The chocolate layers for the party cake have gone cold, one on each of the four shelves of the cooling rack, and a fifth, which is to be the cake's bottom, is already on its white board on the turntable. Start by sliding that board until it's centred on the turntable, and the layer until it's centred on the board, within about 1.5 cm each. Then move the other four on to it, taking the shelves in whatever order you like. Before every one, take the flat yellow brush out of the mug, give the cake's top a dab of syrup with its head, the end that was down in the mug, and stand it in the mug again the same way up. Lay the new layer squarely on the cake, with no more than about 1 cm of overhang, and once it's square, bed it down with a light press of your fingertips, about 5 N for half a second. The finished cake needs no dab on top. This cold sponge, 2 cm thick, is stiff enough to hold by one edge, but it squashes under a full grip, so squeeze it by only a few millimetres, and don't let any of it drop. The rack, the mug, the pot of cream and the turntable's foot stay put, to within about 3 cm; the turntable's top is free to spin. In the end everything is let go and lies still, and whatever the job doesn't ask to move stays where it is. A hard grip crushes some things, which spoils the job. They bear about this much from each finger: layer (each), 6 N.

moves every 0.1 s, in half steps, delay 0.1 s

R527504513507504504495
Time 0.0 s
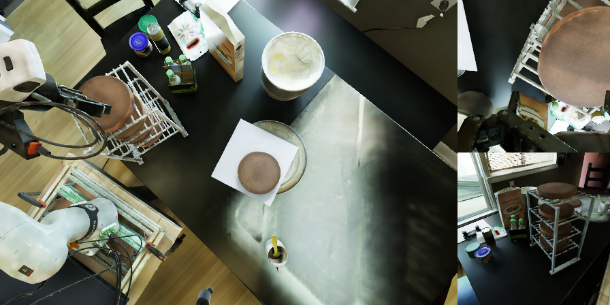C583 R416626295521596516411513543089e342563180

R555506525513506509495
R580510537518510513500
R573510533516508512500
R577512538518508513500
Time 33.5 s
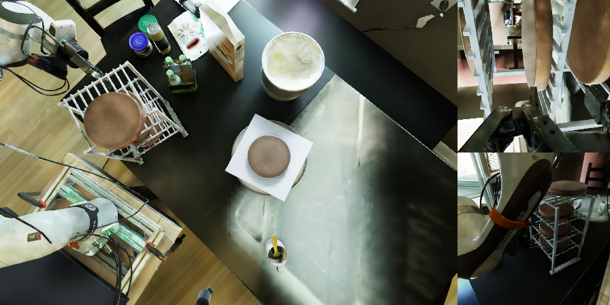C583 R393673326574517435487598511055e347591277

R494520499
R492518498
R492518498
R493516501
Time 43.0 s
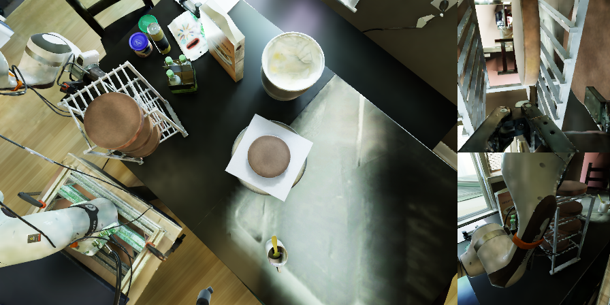C583 R395697320575520437486598515055e348598282

R452552575492496503506
R472584544492492503506
R489596519492490503506
R498598508494490504500
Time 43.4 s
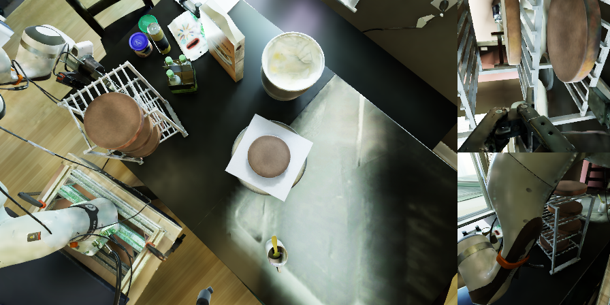C583 R390705328576521439485598514061e345608285

R502580505496490503500
R504564506498492499500
R505548504501494498500
R505540503
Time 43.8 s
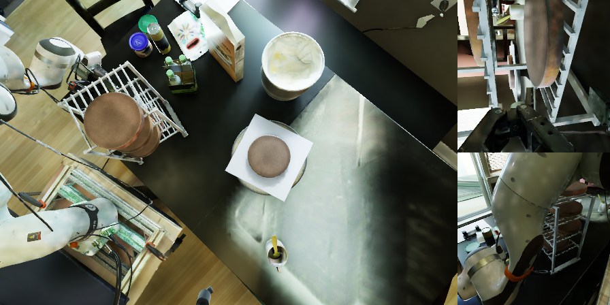C583 R391716326578521441483598513062e344614287

R505532503
R508528502
R507520504
R506514505
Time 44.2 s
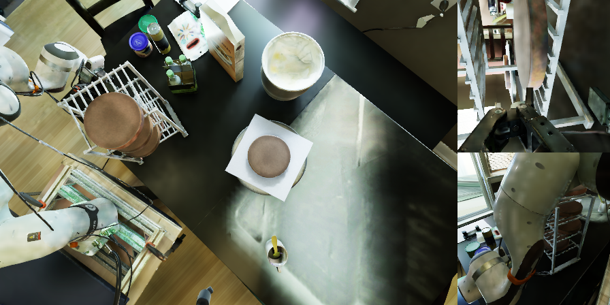C583 R391720325578522442483598513062e344615288

R504508506
R503506508
R501504507
R499504506
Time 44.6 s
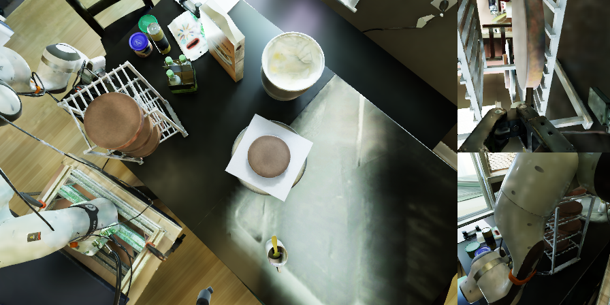C583 R392721326579521442483598513062e344616288

R497504505
R496502503
hold
hold
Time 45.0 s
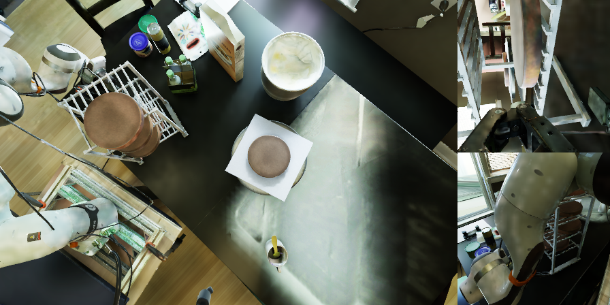C583 R392722326579521443483598513062e344617288

hold
R501496498
R501496498
R501496498
R499496497
R499496497
hold
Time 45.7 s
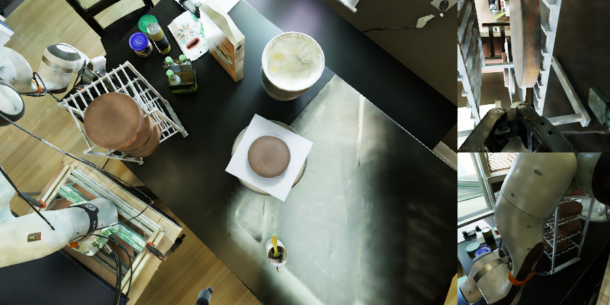C583 R392721326579521442483598513062e345617288

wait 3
R507500490
R514500480
R521500470
R526500461
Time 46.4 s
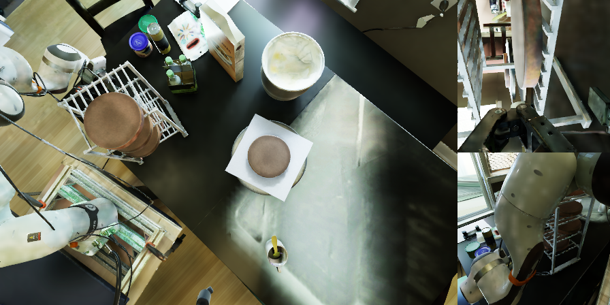C583 R392721325579520442484598512062e345617288

R527500458
R526498457
R526496457
R526494457505498504500
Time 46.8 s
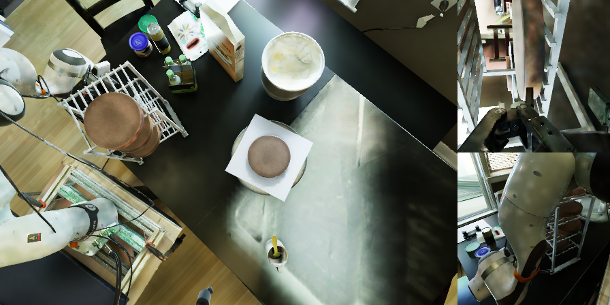C583 R396722320579518441485598510062e346615288

R525494454505498504500
R527496453505498504500
R527496453505498504500
R527496453505498504500
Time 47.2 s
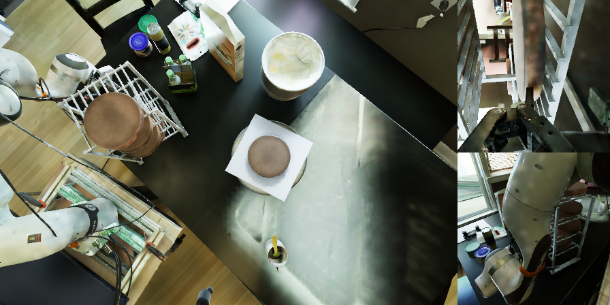C583 R399722315579518441485598510062e348612288

R525496459505498504500
R523494462505498504500
R517494470505498504500
R513494478505500504500
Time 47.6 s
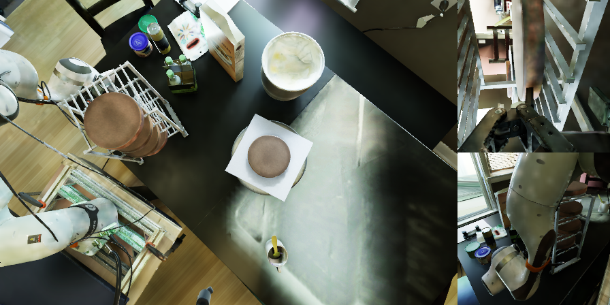C583 R401722311579518442485598510062e349610287

R510494485505500503500
R508494488505500503500
R508496488505500503500
R508496488505500503500
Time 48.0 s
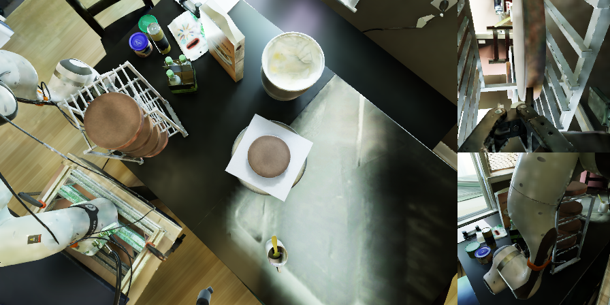C583 R401722311579519442484598510062e349608287

R508496488
R504494491
R501496494
R497498496
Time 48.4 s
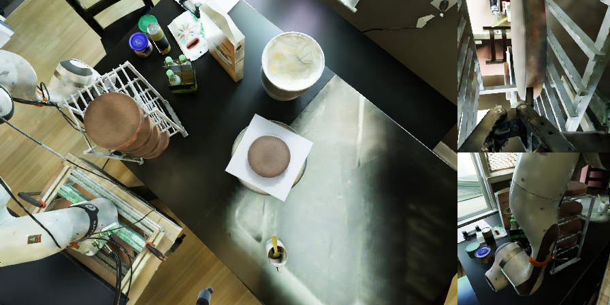C583 R403722309579521442483598512062e349606286

R496500500
R496502500
R496502503
R497502501
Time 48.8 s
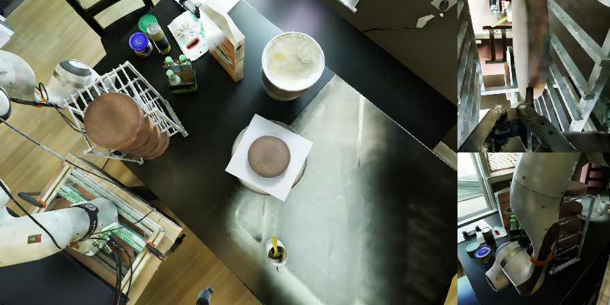C583 R402721309579521443483598512062e349605286

hold
hold
hold
R499504502
R499504502
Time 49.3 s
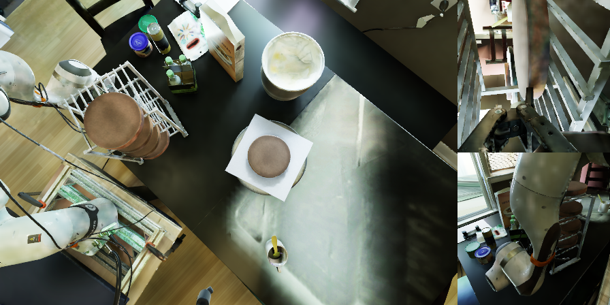C583 R402721309579521442483598513062e349606286

R499504502
R499504502
R500504504
R500504504
R501504503
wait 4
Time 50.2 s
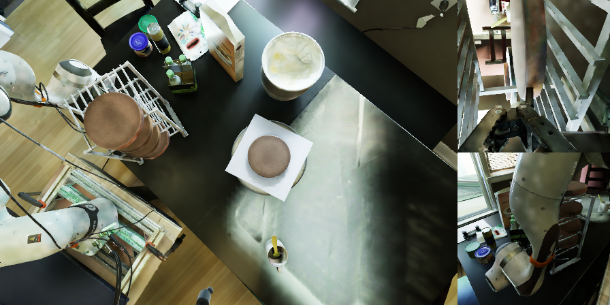C583 R402722309579521442483598512062e349606286

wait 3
R491496513
R482496527
R466496550
R453496568
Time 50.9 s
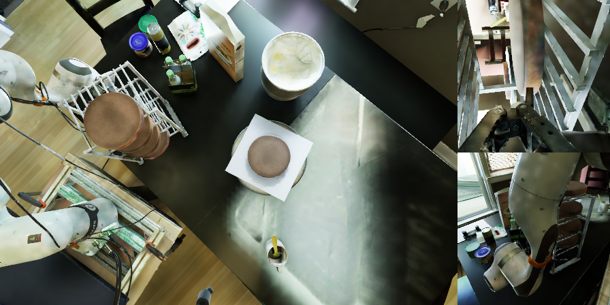C583 R401722312579521442484598514062e348608286

R456498563
R451502568
R450504571
R454504567
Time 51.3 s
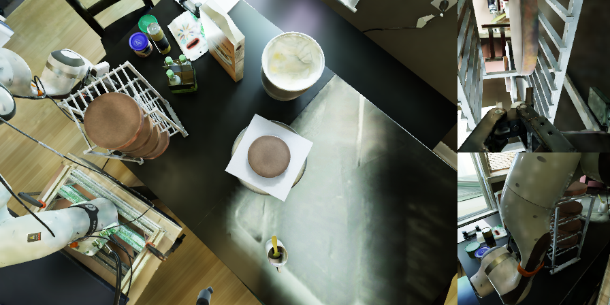C583 R395721322579521443484598514062e345613287

R452482570495498506500
R454460571495498511500
R459424560494496517500
R465394550494496522500
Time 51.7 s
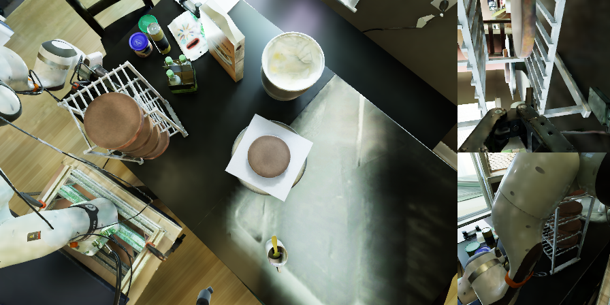C583 R389717332580523444481597512062e343615287

R475366528495494524500
R482346509496494527500
R490332488496494527500
R497326470496492527500
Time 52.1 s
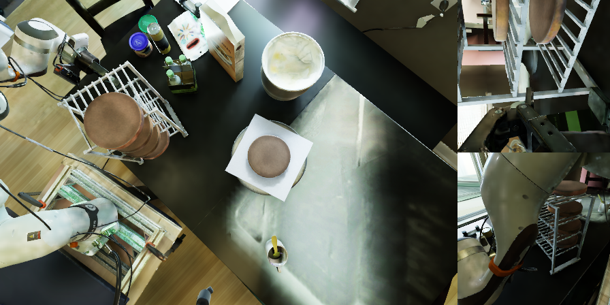C583 R386698339578530445471595511062e344604283

R501328458496492527500
R504330451497492525500
R505330449495492524500
R505334449495490524500
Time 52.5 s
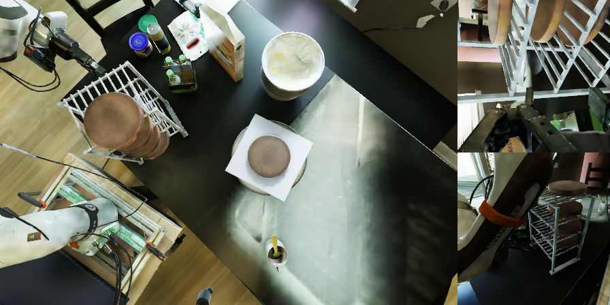C583 R385673337576538447460591509062e347586274

R506336452496490522500
R505338453498490523500
R507338454498490523500
R507340454498490523500
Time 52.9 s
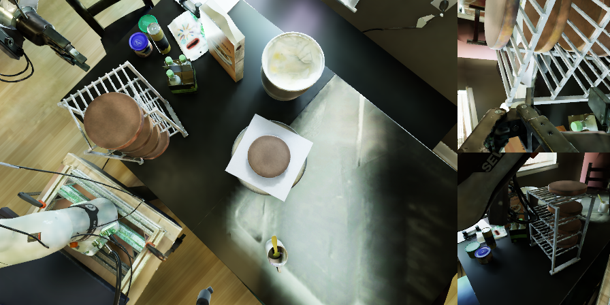C583 R386649333573545448451587506062e351573262

R517346444497488525500
R529354432498488528500
R543388421498488528500
R552420412496488527500
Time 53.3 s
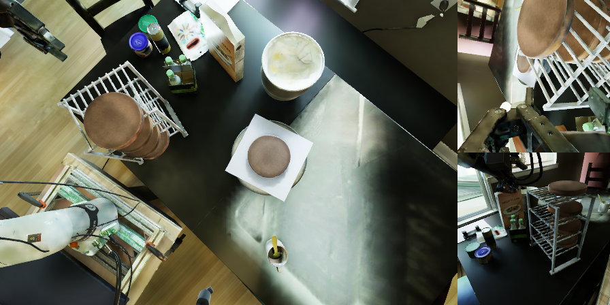C583 R389627328569554451440580504062e355564249

R557448406497488525500
R545474426497490519500
R548492430500488518500
R553502428500488518500
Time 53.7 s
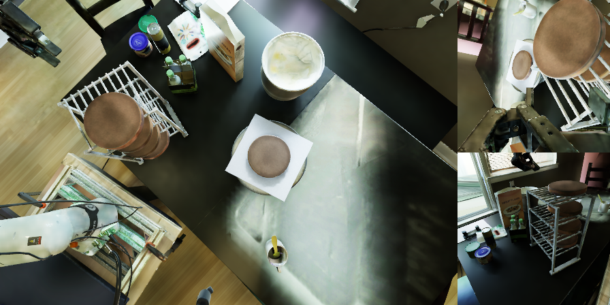C583 R396619317563560451432573500062e360558236

R561506421502488519500
R552506430501490516500
R554506426503488517500
R555506424504488520500
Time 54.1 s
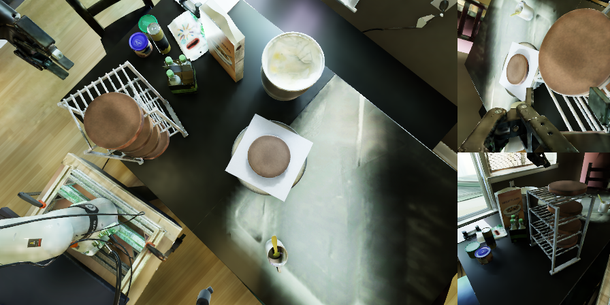C583 R404619308560564451426567498062e362555225

R560508418504486520500
R549506431503488517500
R550508429505488518495
R553508428505488518495
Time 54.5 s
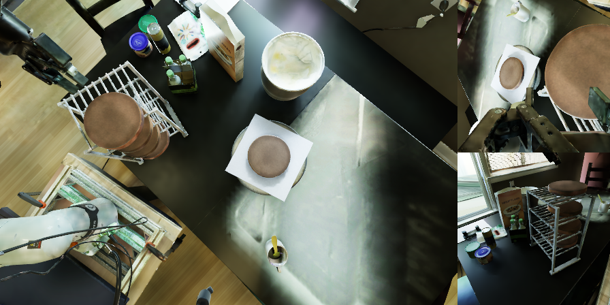C583 R412619299555568452421561495061e365554215

R559510424504488520500
R550510435504490515500
R551512436504488515500
R556516436504488515500
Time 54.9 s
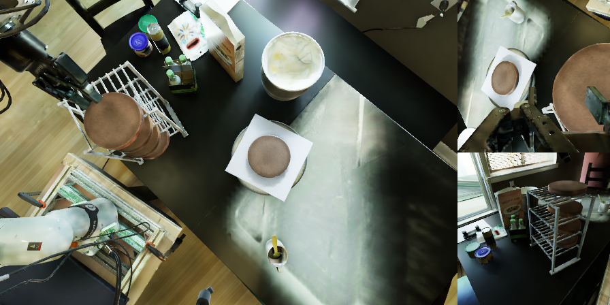C583 R420619289550573453415553493057e366554206

R565518431503486517500
R557514443503488512500
R561516443503488512500
R565518445503486512500
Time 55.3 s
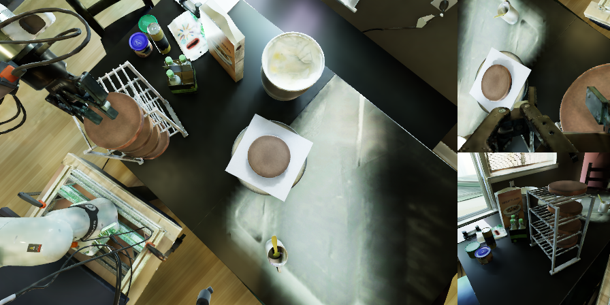C583 R427621281543578454411544492057e368555198

R576520441503486512500
R564518451503488508500
R566520452503488508500
R569524454502486510500
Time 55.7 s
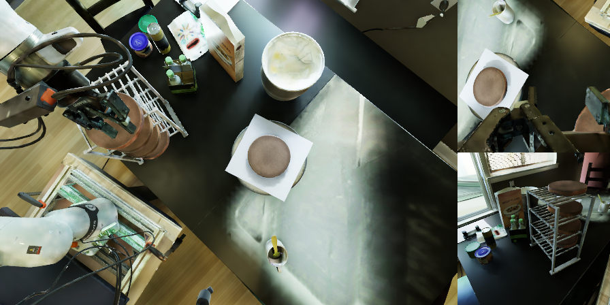C583 R437624273538581455408537490057e368556194

R577528451501486512500
R567524459503488508500
R569528460503488508500
R571530464503488508500
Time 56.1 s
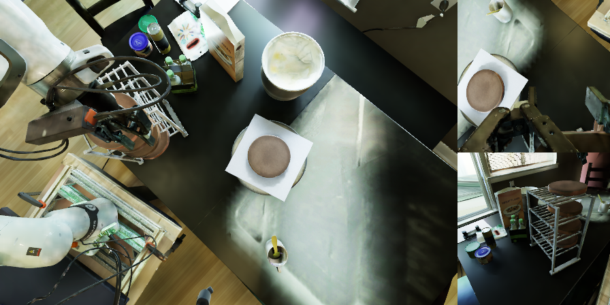C583 R446627267532584456405530488057e369556192

R579536461500486509500
R567530468499488506500
R570534470499488506500
R576536473498488508500
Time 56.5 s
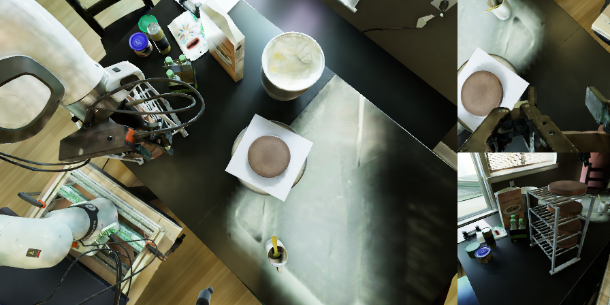C583 R455632261528586458404524485057e371557192

R586540471497488510500
R576532477496490507500
R579530476496492507500
R580532477496490507500
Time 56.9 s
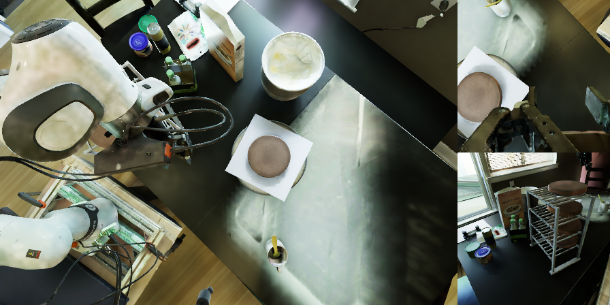C583 R465637256524588458403518482057e373556195

R587536476497490510500
R571530481498492508500
R573532478498494508500
R574534476498492508500
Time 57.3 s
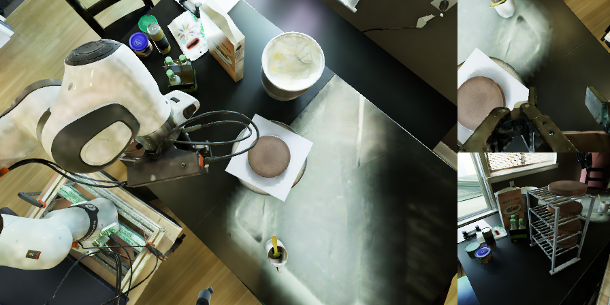C583 R475642252520588458403513480057e375556201

R583540472497492510500
R570534476498494508500
R571536473496494507500
R574538472496494507500
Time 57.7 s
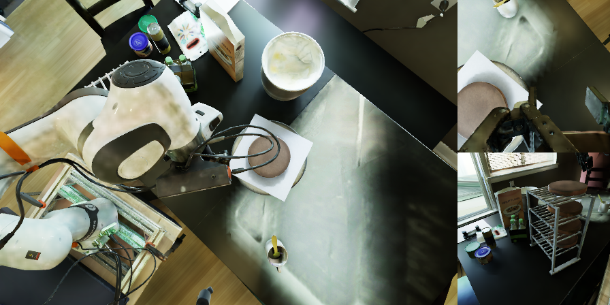C583 R484648247516589458403508478057e378556209

R579544465496492507500
R569536469497494505500
R569538463496494505500
R570540461496494505500
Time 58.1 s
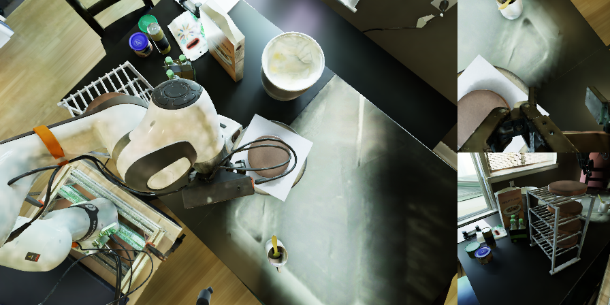C583 R493653241513590458403504477057e382557219

R577546456497494505500
R565538463496494503500
R566540456496494503500
R565544454496494503500
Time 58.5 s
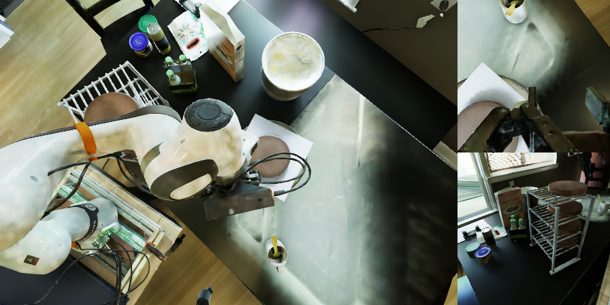C583 R501659235511590458403501476057e386559228

R570548448496494503500
R559540453
R558544450
R557548452
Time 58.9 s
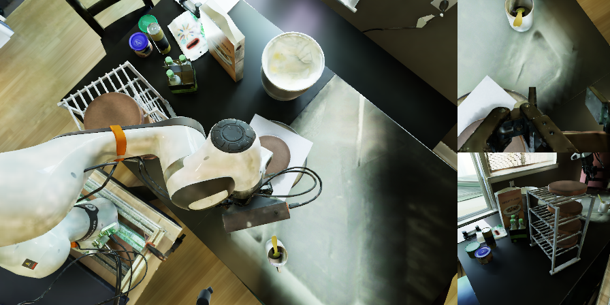C583 R509664227511590457403500475057e392563235

R561554448
R551546456
R552548452
R555550451
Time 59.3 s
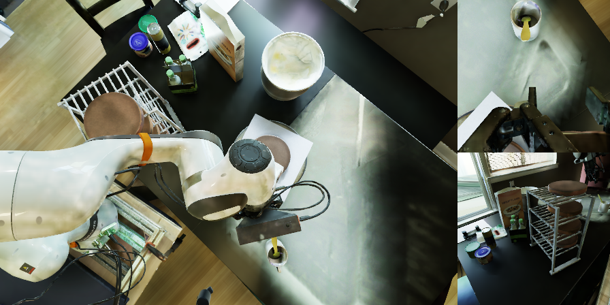C583 R516670219511589456403499475057e398567238

R559554447
R551546456
R550552453
R550556453
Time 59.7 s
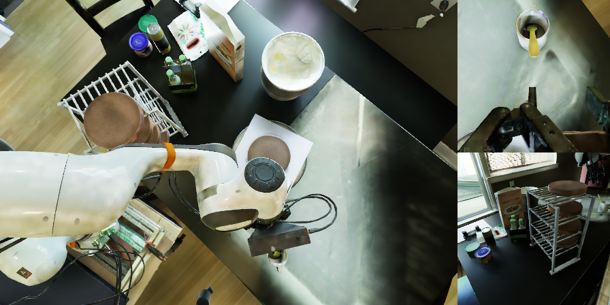C583 R522676211511589456403499475057e405572240

R551562451
R548574448
R544582446
R536574458
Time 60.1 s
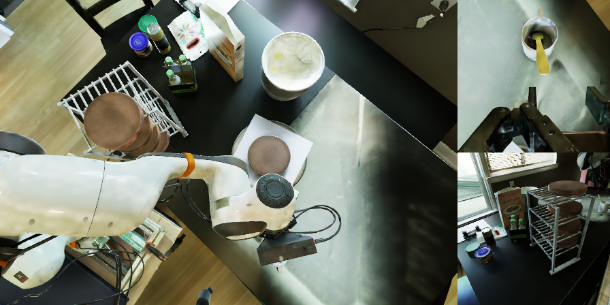C583 R527685203511589456403499475057e412578240

R529576463
R525572472
R520568477
R516550486
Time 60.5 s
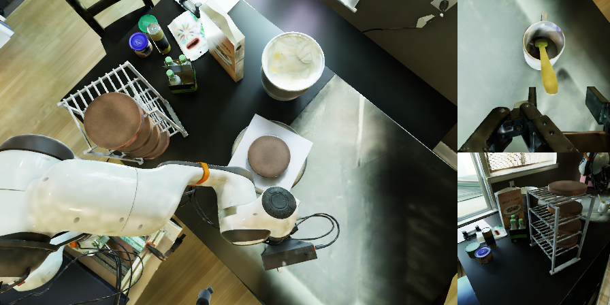C583 R530695198510589456403499475057e418583240

R515544487
R513536491504496500500
R513534491504496500500
R512532490504496500500
